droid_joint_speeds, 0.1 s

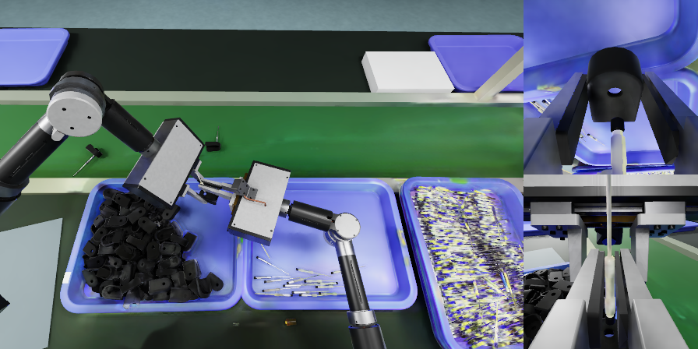R joints 104 -96 -94 -78 85 67 -88, 469 15 173, 30 95 0, 95 -30 -1, 5. L joints -125 -93 140 -91 -47 97 -135, 472 27 123, -14 -42 -90, 95 -30 0, 26. Camera 253 -92 630, 47 -2 -88, -1 -100 2

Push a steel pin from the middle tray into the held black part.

[0.00, -0.01, 0.00, 0.04, 0.00, -0.01, -0.04, 1.00, 0.00, 0.00, 0.00, 0.00, 0.00, 0.00, 0.00, 1.00]
